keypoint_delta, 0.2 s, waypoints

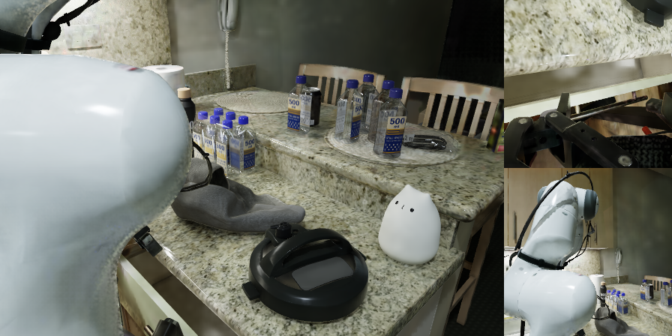R -183 418 564, 58 81 -9, 45 -41 -79, 89. Camera 501, 0 41 91, 100 0 0

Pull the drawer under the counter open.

R499500503501500500501500500
